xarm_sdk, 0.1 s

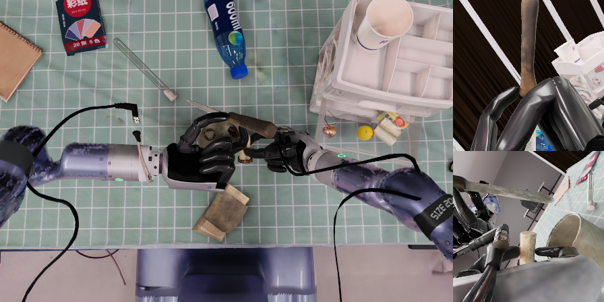R 425 -47 146, 5 100 3, 50 0 -87, 19, tips 2 96 115, -12 116 143, -13 78 80, -33 85 79, -50 86 72. L 453 -25 279, 83 -52 19, -35 -76 -55, 24, tips 13 95 116, 35 118 142, 29 86 80, 43 86 70, 61 88 61. Camera 347 -27 801, 11 2 -99, 3 -100 -2
right.set_servo_cartesian([424.9, -47.2, 146.1, -88.2, -30.0, -3.9])
right.set_gripper_position(157)
right.move_thumb(2.0, 95.8, 115.3)
right.move_index(-12.3, 116.0, 142.6)
right.move_middle(-13.2, 78.0, 79.7)
right.move_ring(-33.0, 84.6, 79.0)
right.move_little(-49.7, 86.3, 71.8)
left.set_servo_cartesian([453.1, -24.9, 279.0, -71.3, -54.6, -137.7])
left.set_gripper_position(200)
left.move_thumb(13.4, 94.6, 116.3)
left.move_index(35.2, 118.0, 141.9)
left.move_middle(28.9, 86.4, 80.0)
left.move_ring(43.3, 85.7, 69.9)
left.move_little(61.4, 87.7, 60.6)

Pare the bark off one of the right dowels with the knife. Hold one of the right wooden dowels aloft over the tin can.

right.set_servo_cartesian([441.7, -36.7, 160.0, -79.3, -22.0, -16.8])
right.set_gripper_position(0)
right.move_thumb(1.9, 95.8, 115.3)
right.move_index(-12.3, 115.9, 142.6)
left.set_gripper_position(0)
left.move_thumb(13.4, 94.5, 116.4)
left.move_index(35.2, 117.8, 141.8)
left.move_little(61.5, 87.7, 60.6)
